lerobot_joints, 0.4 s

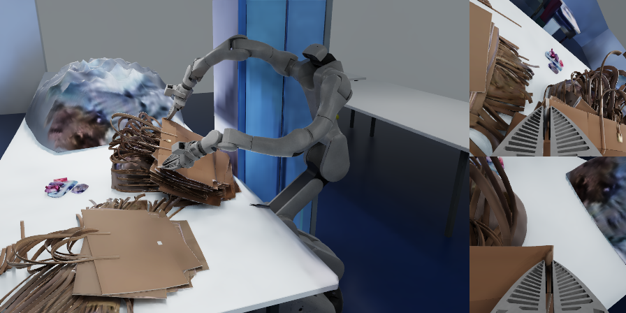R joints 47 18 127 -95 -168 -13 24, 575 -606 316, 35 -48 -81, -26 -88 41, 8. L joints 31 21 36 -76 -96 41 20, 704 -82 231, 55 -66 -51, -17 -68 71, 8. Camera 1016 1682 920, -32 -88 -34, -94 35 0
{"right_j1.pos": 46.7, "right_j2.pos": 17.5, "right_j3.pos": 126.8, "right_j4.pos": -94.9, "right_j5.pos": -168.4, "right_j6.pos": -12.6, "right_j7.pos": 24.2, "right_grip.pos": 7, "left_j1.pos": 31.2, "left_j2.pos": 21.5, "left_j3.pos": 36.2, "left_j4.pos": -75.8, "left_j5.pos": -95.6, "left_j6.pos": 40.9, "left_j7.pos": 20.1, "left_grip.pos": 7}

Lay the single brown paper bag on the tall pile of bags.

{"right_j1.pos": 46.7, "right_j2.pos": 17.6, "right_j3.pos": 126.8, "right_j4.pos": -95.0, "right_j5.pos": -168.4, "right_j6.pos": -12.5, "right_j7.pos": 24.2, "right_grip.pos": 0, "left_j1.pos": 31.2, "left_j2.pos": 21.5, "left_j3.pos": 36.2, "left_j4.pos": -76.0, "left_j5.pos": -95.5, "left_j6.pos": 40.6, "left_j7.pos": 20.2, "left_grip.pos": 0}
